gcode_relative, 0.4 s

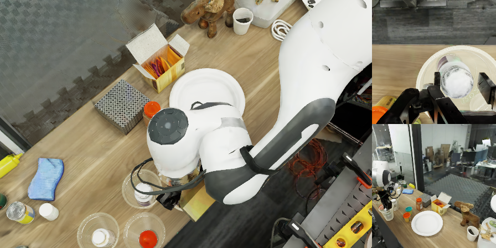R 443 260 86, -14 0 -99, 0 100 0, 47. Camera 289 415 989, 29 -29 -91, -71 -71 0

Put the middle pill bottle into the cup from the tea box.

G91 G1 X-0.1 Y-0.5 Z11.6 A0.0 B0.0 C0.0 S46.6
